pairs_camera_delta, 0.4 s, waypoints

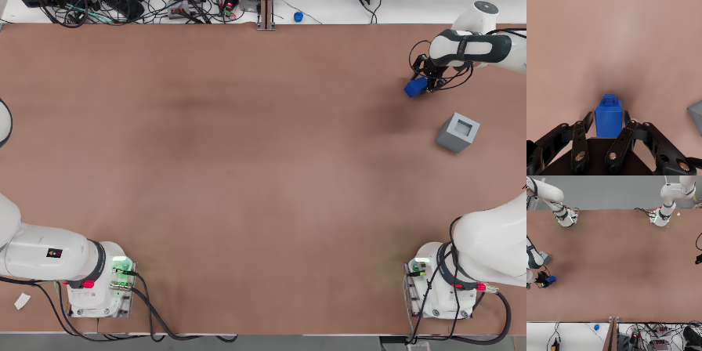R 597 -345 1206, -9 39 92, 43 84 -32, 64. Camera 1037, 0 -35 -94

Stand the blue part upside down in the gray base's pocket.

position x=-2 y=+2 z=-2 rotation rx=+11.2 ry=+22.3 rz=-8.1 grip=-1
